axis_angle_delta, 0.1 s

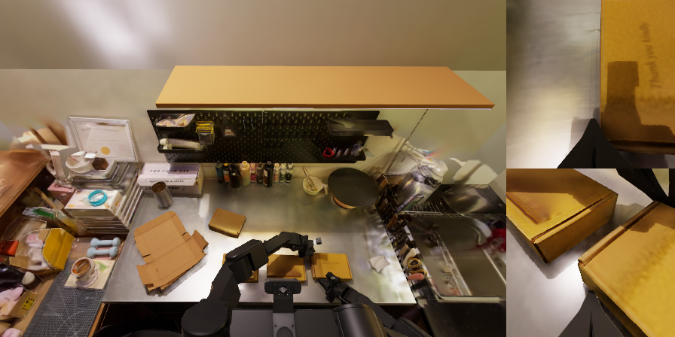R 277 -249 22, 59 59 -56, 70 -72 -2, 0. L 420 -237 45, 2 -70 -72, -100 1 -3, 0. Camera -92 77 1235, 68 0 -73, 0 -100 0

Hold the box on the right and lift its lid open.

right position: 0.2 0.0 1.0; rotation: 0.18 -0.87 -0.45 0.9
left position: -0.5 0.0 -0.7; rotation: 0.16 0.88 -0.45 0.9
